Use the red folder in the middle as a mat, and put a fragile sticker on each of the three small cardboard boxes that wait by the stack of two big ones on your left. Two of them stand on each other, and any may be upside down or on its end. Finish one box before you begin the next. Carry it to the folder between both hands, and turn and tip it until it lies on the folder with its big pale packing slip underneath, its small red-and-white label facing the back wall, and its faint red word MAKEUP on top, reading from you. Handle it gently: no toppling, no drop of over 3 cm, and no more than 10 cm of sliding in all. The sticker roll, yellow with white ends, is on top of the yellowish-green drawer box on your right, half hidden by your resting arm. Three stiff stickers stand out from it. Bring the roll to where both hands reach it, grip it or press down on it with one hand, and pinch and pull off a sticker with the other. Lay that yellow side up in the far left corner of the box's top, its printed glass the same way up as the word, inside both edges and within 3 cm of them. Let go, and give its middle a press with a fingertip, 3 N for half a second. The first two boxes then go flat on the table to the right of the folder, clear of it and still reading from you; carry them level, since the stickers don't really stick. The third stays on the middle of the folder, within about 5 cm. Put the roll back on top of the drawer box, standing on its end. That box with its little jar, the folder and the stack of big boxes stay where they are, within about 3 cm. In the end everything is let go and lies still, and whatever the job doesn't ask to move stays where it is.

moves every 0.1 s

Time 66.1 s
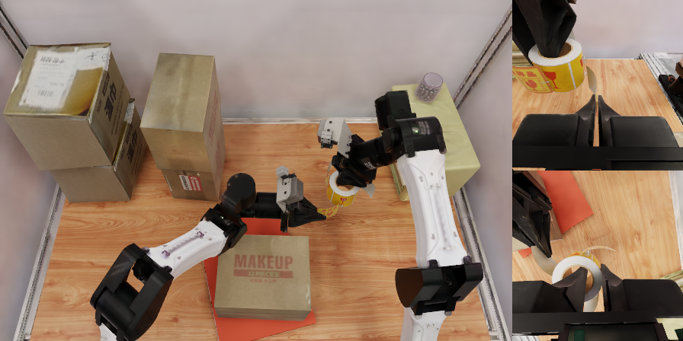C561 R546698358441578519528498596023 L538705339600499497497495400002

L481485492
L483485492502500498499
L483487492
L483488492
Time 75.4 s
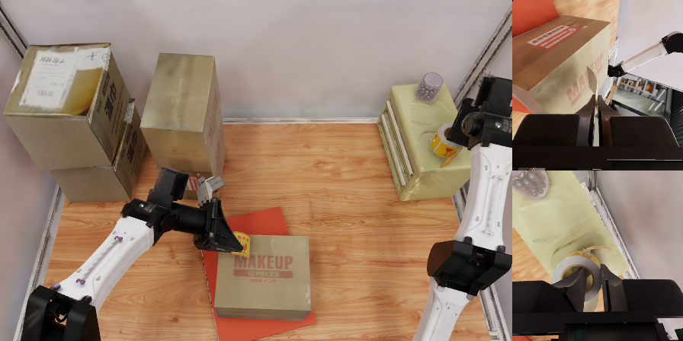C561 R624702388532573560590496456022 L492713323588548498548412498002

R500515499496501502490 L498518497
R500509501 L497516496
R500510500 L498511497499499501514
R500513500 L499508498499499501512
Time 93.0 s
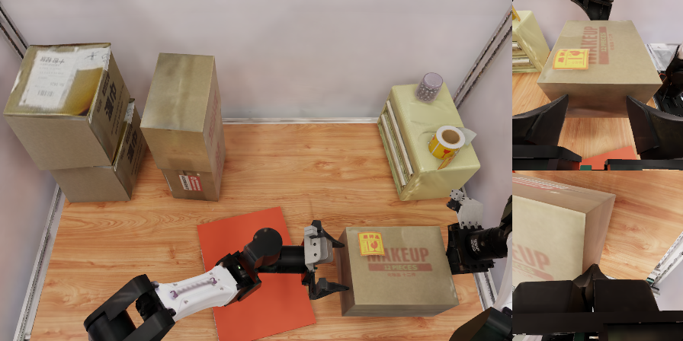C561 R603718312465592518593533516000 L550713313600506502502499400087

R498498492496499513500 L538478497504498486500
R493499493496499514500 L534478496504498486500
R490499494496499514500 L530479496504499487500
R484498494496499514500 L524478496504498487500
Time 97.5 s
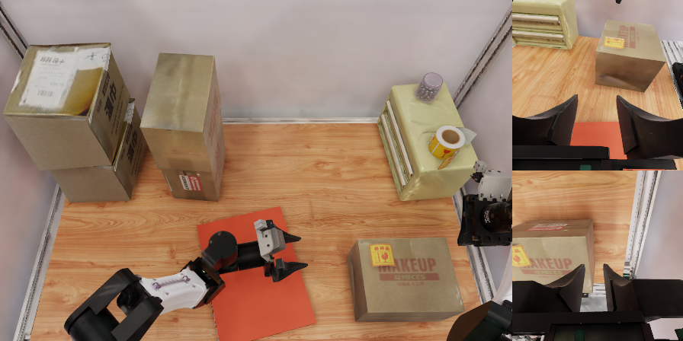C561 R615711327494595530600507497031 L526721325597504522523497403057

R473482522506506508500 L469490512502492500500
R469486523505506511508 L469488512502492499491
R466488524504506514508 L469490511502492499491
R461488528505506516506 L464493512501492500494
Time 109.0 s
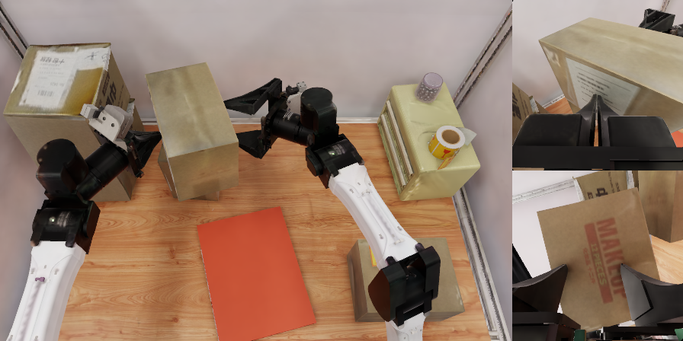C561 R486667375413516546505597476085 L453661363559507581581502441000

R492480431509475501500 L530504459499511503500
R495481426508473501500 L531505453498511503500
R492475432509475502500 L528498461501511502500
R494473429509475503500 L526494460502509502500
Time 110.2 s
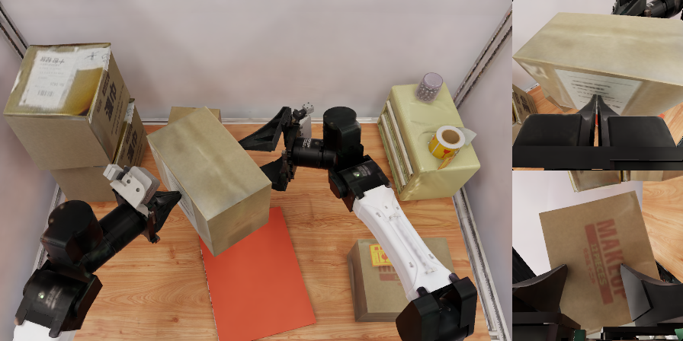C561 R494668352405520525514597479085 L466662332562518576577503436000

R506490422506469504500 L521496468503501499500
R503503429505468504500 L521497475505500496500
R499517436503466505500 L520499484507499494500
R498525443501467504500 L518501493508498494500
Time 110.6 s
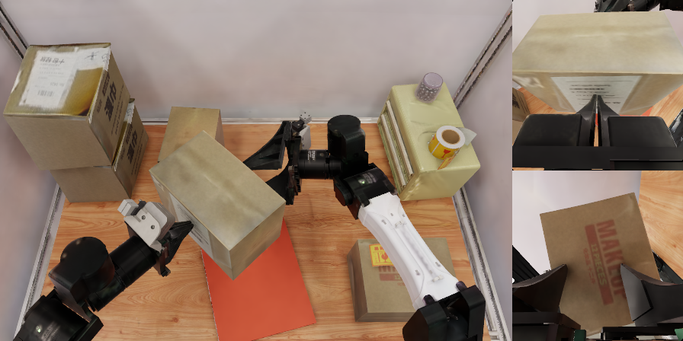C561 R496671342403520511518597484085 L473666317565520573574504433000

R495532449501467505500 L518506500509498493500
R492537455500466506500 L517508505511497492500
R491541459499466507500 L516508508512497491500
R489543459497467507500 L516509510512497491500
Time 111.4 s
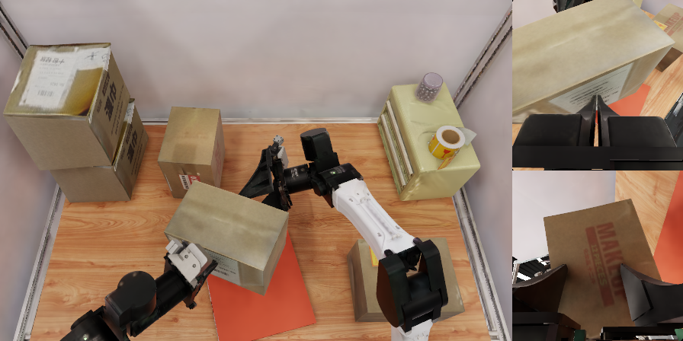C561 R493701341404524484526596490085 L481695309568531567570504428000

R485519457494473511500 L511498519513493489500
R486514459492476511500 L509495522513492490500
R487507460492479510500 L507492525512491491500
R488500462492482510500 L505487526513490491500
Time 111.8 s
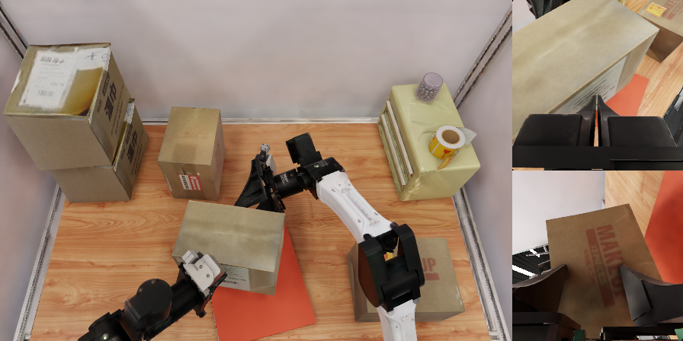C561 R491712341407525474528596494085 L485706307570534563566502425000

R489492462492484511500 L502480527514489491500
R489489463490486511500 L499478527514488491500
R490488464489487511500 L497477528514487491500
R490488466488487510500 L495477529514487491500
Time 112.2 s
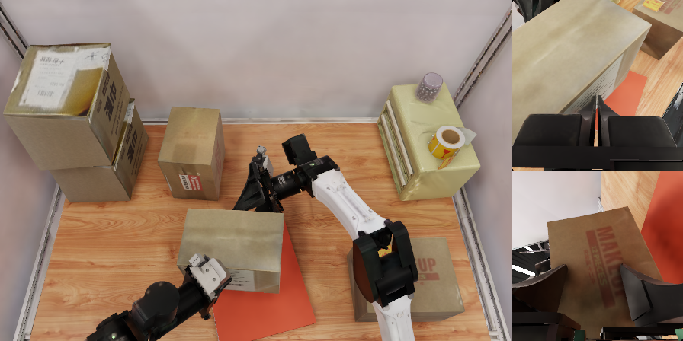C561 R490715340408526472528596498085 L487710306571534561565502424000

R489489466488487510500 L493479529513486492500
R489488466488488510500 L492479529513486493500
R490487467488489510500 L492480528513487493500
R491487468488490510500 L492480529513487493500
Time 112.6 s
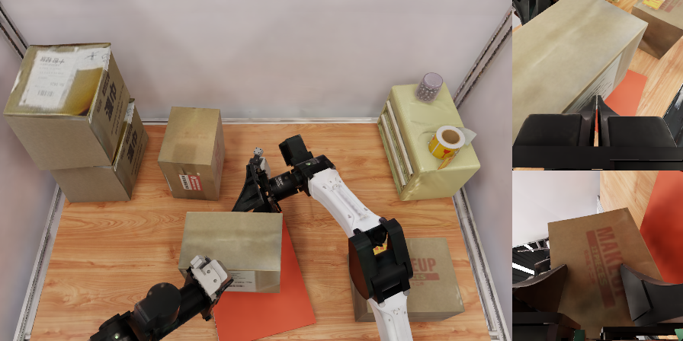C561 R490717340408526470528596498085 L488712306571534561565502424000

R491487468488490509500 L491480528512486494500
R491486467487490509500 L491479528512486494500
R492486467487490509500 L491478528512486494500
R492485467487490509500 L491478528512486494500
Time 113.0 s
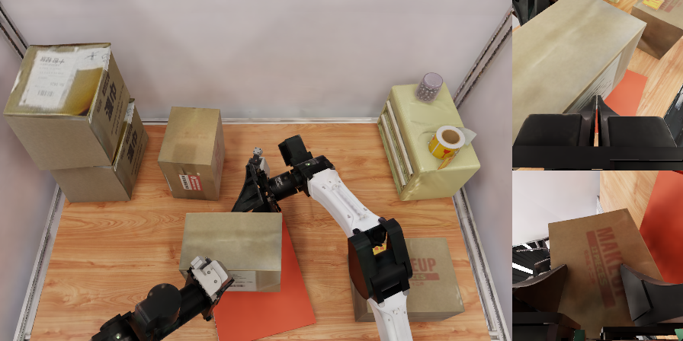C561 R489718340408526470527596499085 L488712306572533561565501424000

R492485467487490509500 L490478528512486494500
R492485467487490509500 L490478528512486495500
R492485467487490509500 L489478528512486495500
R492485467486490509500 L489477528512486495500
R492485467486490509500 L489478528512486495500
R492500468489490511500 L491486529513486492500
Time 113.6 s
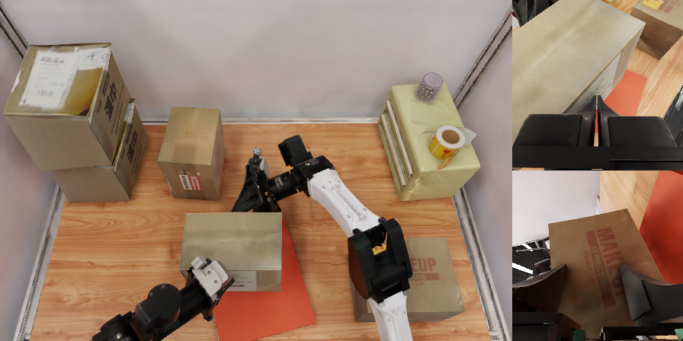C561 R489718340408526470527596499085 L488712306572533561564501424000

R492515469492490512500 L493495530515486490500
R492516469492489512500 L493495530515486490500
R493516467491489511500 L493496530515486491500
R494514466489490510500 L492494530514486491500
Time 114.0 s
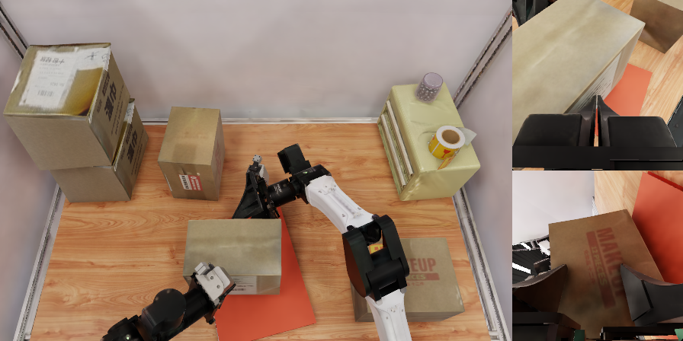C561 R489727340408525470526597501085 L489722306572534561564501423000

R495512465489490509500 L491497527512487493500
R495510465488491507500 L490498524510488495500
R497503481492495503500 L492498513506492498500
R500503496496499499500 L494506501500496501500
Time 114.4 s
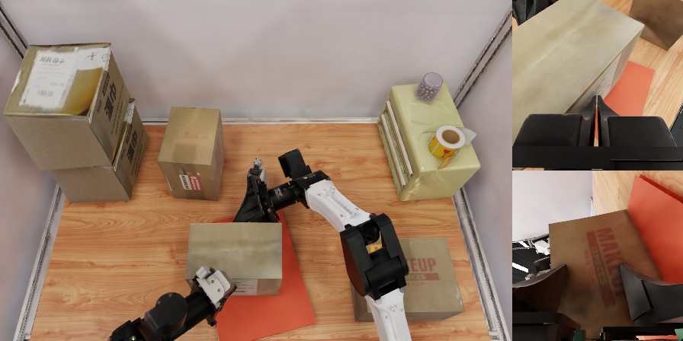C561 R489731340407524470524597502085 L489726306572532561564501423000

R501504501498500498500 L494510496497497503500
R501502504 L493511486497498504500
R503501505498498499500 L492513477496499505500
R513500508502498501500 L486517467491503505500
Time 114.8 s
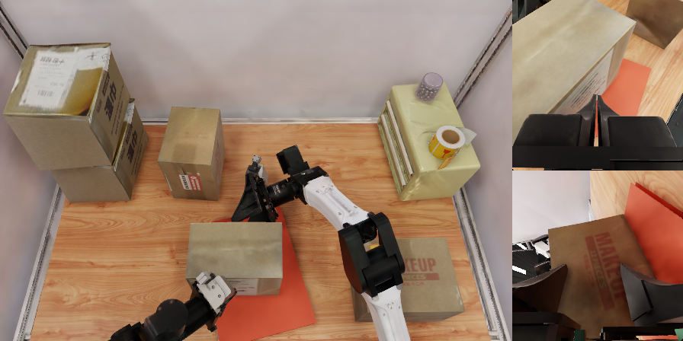C561 R488731343408526471526597504085 L489725301573533560563501423000

R524500508505499501500 L478524462485507506500
R525501503504499501500 L475529469485506507500
R536501504506501502500 L469532472481507508500
R542502505508501503500 L464536474478508508500
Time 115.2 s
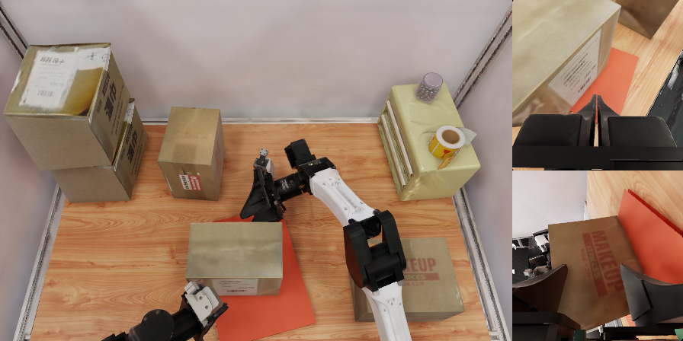C561 R495732347408528473525596513085 L483726295575538555561494421000

R542503502508501503500 L463534475477508508500
R545502500509501503500 L463528477477508506500
R546500498510501504500 L465525477477509506500
R538498494508500504500 L472518481481509505500
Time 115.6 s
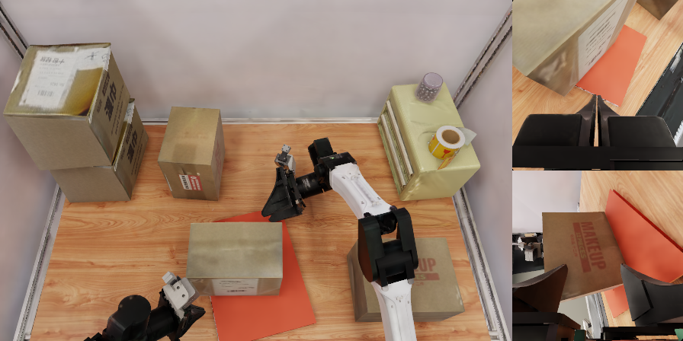C561 R508734351407529479524594523085 L470731294572550549564482425000

R539498490509499504500 L473506486482509502500
R541498485510499504500 L475499491482509499500
R539497478511497505500 L472498503480507497500
R537497472511496505500 L473498510479506495500
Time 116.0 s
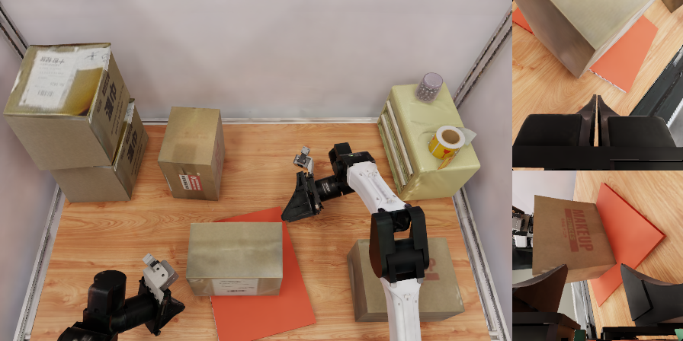C561 R520737350406530482522591534085 L458732297569559543568470433000

R526491474509496504500 L485498504484509493500
R516488467510493504500 L491497509487509490500
R510484461511491505500 L493496515488508488500
R507481464510492505500 L496494516490507488500
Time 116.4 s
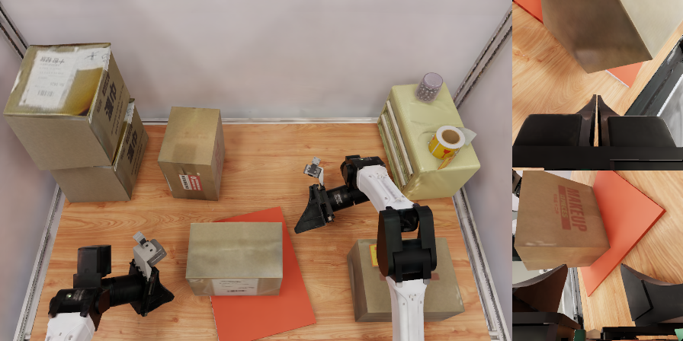C561 R526740343407530479518588544085 L452733304572562531565456438000

R500479460509490506500 L498495525489504487500
R494480458509489506500 L503498524488504485500
R491481456507489506500 L505494526489503484500
R488482459504490506500 L508495526490503485500
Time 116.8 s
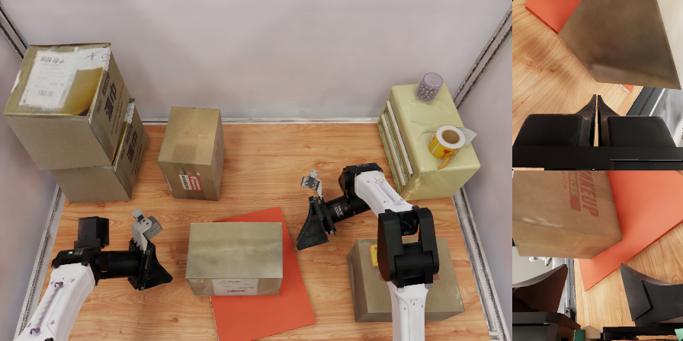C561 R525740334409529472510584553085 L451735314577560523561443444000

R489481466502492506500 L512495519492503487500
R491482472500495505500 L514494514493503489500
R493482475499497504500 L514494511493503489500
R494481478498498504500 L513494509494503490500
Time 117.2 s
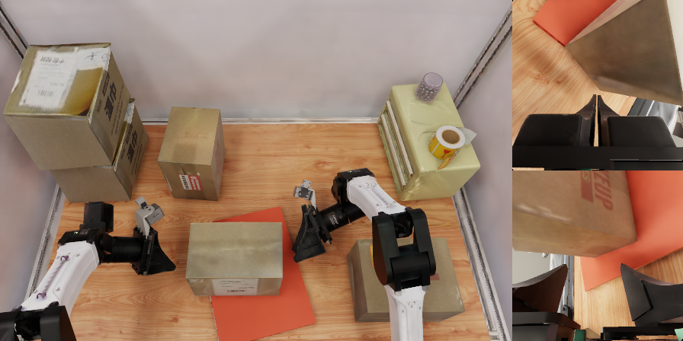C561 R523740328410528466505583556085 L452736320580557519557438446000

R494480482499498504500 L512494507494502490500
R494481484499499504500 L511494504494502491500
R495481483497499504500 L511494503494502491500
R495481482496499504500 L511494503494502491500
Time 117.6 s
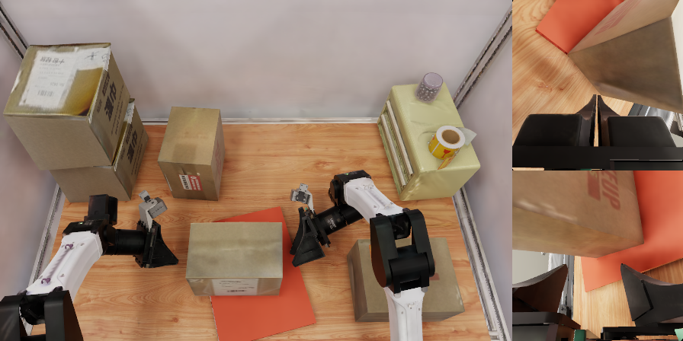C561 R521740326411528464502582558085 L453736324581556517555436447000

R494481484497499504500 L511495503494501491500
R495481485496500503500 L510494500494501492500
R497481486495501503500 L509494497495501492500
R498480488495502503500 L507493497496501492500
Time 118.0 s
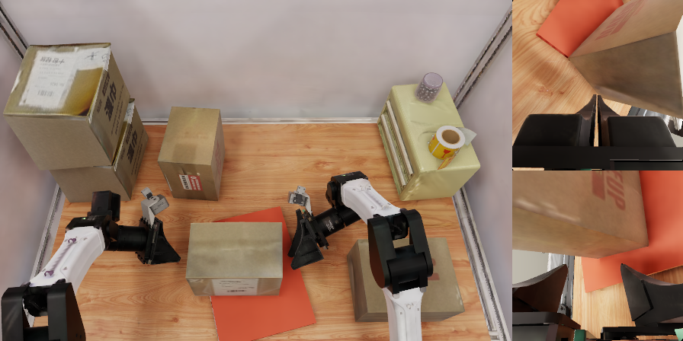C561 R521740324412527462500581558085 L454736325582556515555434448000

R498480490496502503500 L507493496496501492500
R498480490496502503500 L507494496496501493500
R498480491496502503500 L506494495496501493500
R498481492496502503500 L506494495497501494500
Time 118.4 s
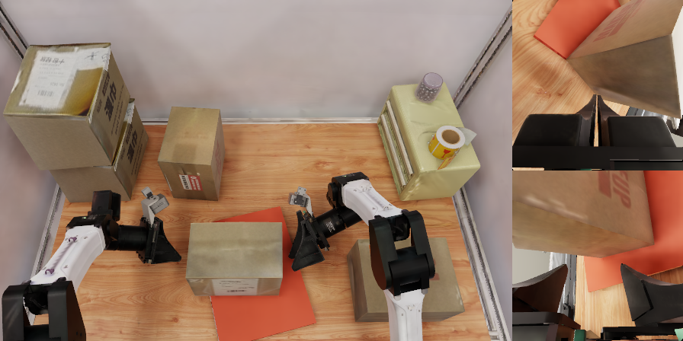C561 R521738323412527462500582557085 L455736325583553515553432449000

R498485495497502503500 L504495495497501495500
R498492497497502502500 L503497497498500497500
R498498499 L501498498
hold
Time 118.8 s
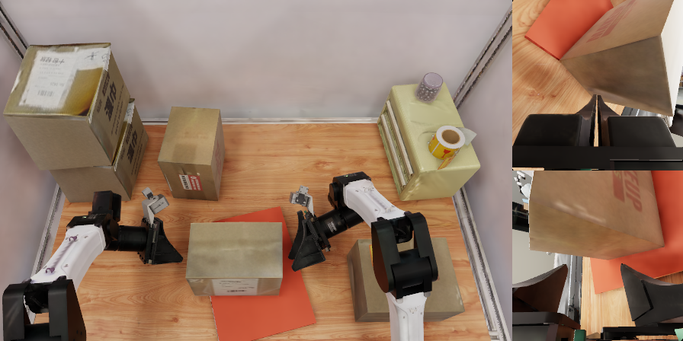C561 R520735321410524463499583555085 L456734324585550513550429450000

hold
hold
hold
hold
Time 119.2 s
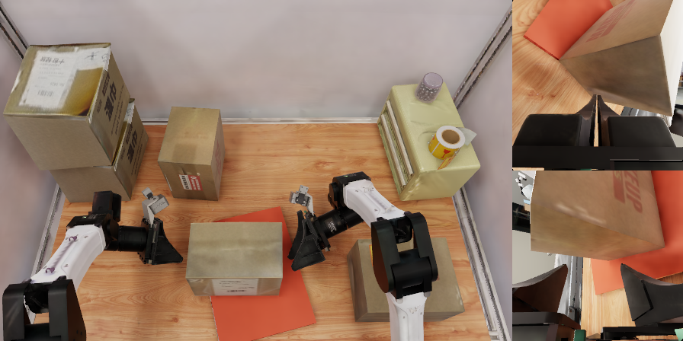C561 R520735321410524463499584555085 L456734324586550513549429450000

hold
R500502501
R500502501
R500502501
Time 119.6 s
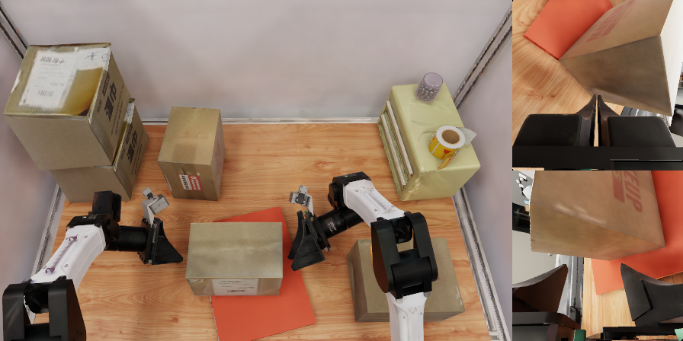C561 R520735321410524463500584554085 L456734324586550513549429450000

R500502501
hold
hold
hold
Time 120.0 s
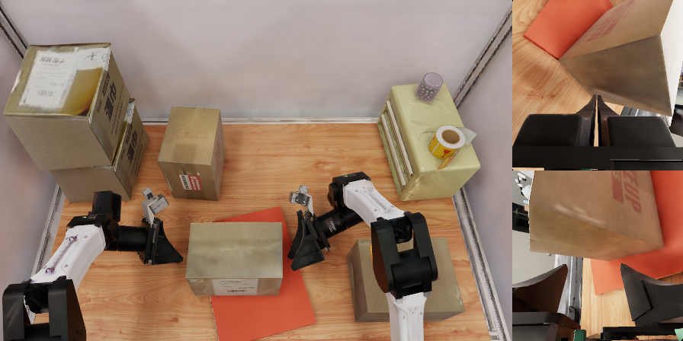C561 R520735322410524463500583555085 L456734324586550513549429450000

hold
R492500503 L508500503501499500500
R483500506499499500500 L517499505501498500500
R478499506500499501500 L523498502501499499500
R475497507501500503500 L525497498501500498500
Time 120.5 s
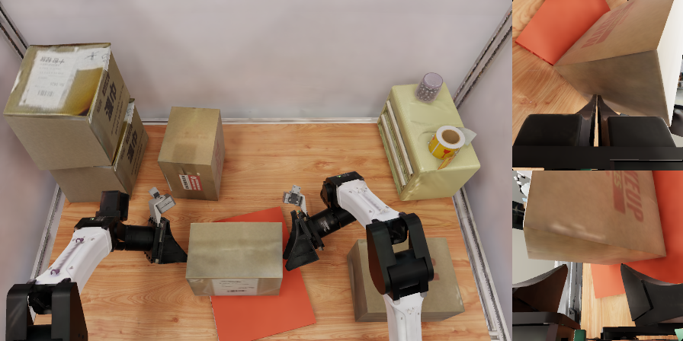C561 R516735321411525461499584555085 L461734324586549512549428451000

R478493506501501506500 L520493495501502496500
R481489506501502509500 L517490493500503493500
R480482508502502512500 L517485491501505492500
R478476509502503514500 L517480489501505491500
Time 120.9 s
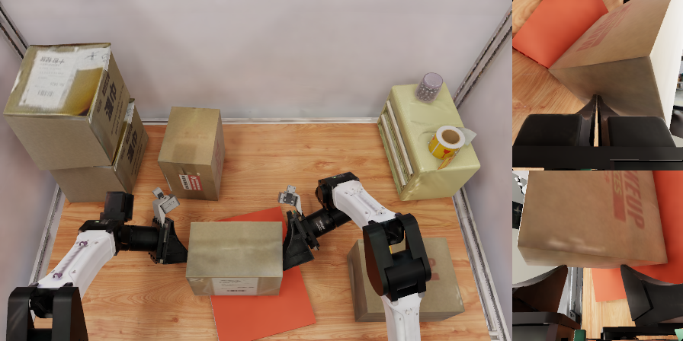C561 R514735322411525461500584554085 L462734324586549513549428451000

R479466509502503513500 L517472487501505491500
R480459508501503513500 L517464484499505491500
R482449507501503512500 L516453483498505492500
R484441506503503510500 L515444483496505492500
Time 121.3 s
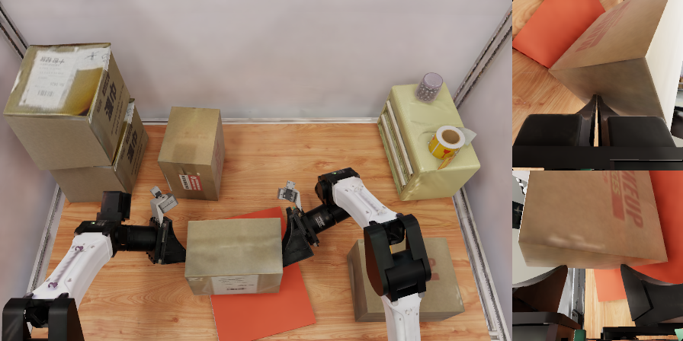C561 R514732323411525461499584554085 L462731324585551515550430450000

R485441504512502510500 L517437485498505491500
R485444503520501509500 L519435484499506490500
R483452501526499510500 L521445481498507489500
R482462498529497510500 L523455479497508488500
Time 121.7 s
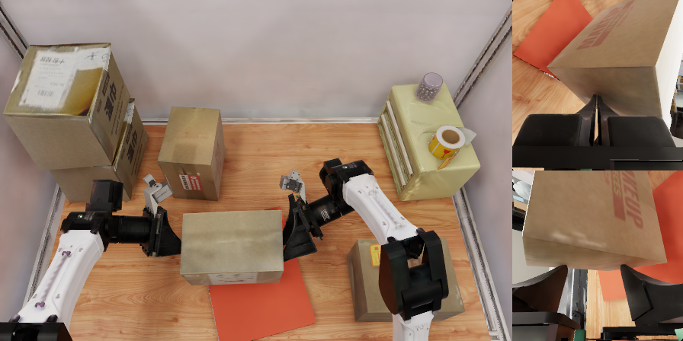C561 R514717323410529467498574567085 L462716324585551517551432447000

R482473497530496509500 L524466479496508488500
R483478497531496508500 L524470479496508488500
R482479498533496509500 L524470481497508488500
R482477499535495509500 L523468482498508488500
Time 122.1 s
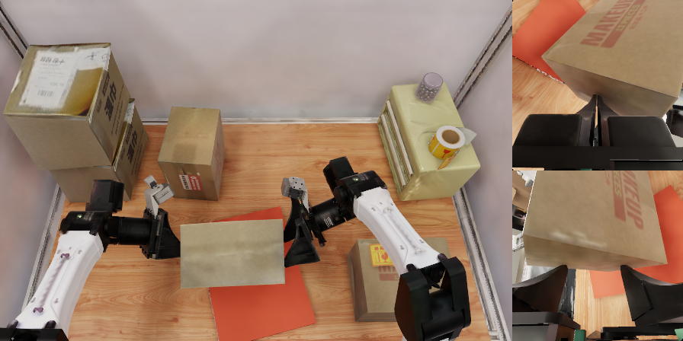C561 R514714321411537474499556583085 L463715321585551514551430449000

R481477501537495509500 L523469483499508488500
R480477502537494510500 L522470484499507488500
R480479501537494510500 L523474484499507488500
R479479502538494510500 L523477484499507488500
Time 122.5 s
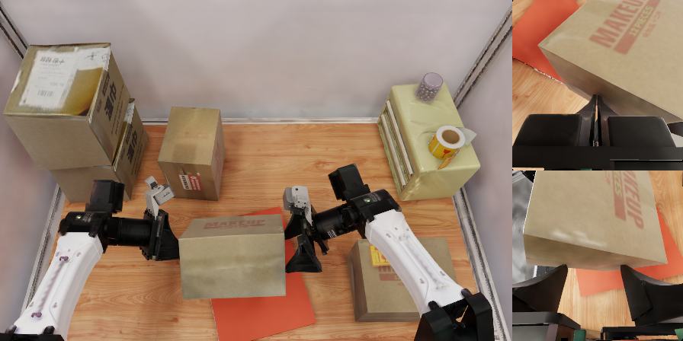C561 R515711319412544485499531595085 L463713320585551513550430449000

R479479502538494510500 L522481483499507488500
R478478503539493510500 L522486483499507488500
R477477505540492511500 L522488484499508488500
R477477506540492511500 L522490487500508488500
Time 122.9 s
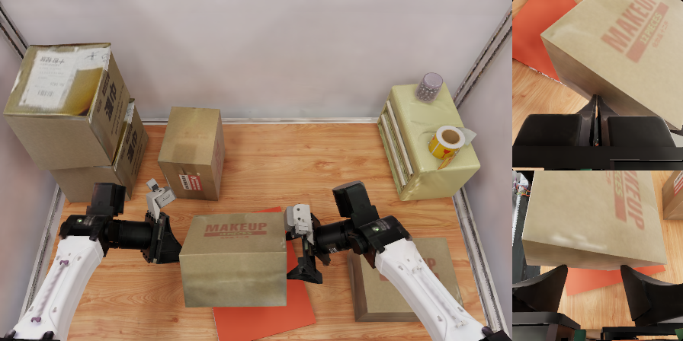C561 R516712316413548496499507600085 L464713318585551513550430449000

R477477506542492511500 L522490488501508488500
R476476506543492511500 L522492487501508488500
R476475505544492512500 L521494486500507487500
R476474505545492512500 L521494487501507487500
